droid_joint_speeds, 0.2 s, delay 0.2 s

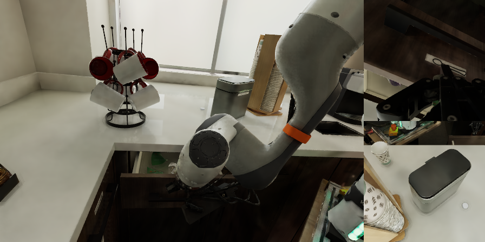R joints 56 27 -12 -127 -54 143 106, 449 309 -62, 42 -35 -83, 31 92 -24, 0. Camera 167 660 394, 61 -67 -43, -70 -71 11

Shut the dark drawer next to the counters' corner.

[-0.12, 0.09, -0.13, 0.08, -0.16, 0.13, -0.03, 1.00]
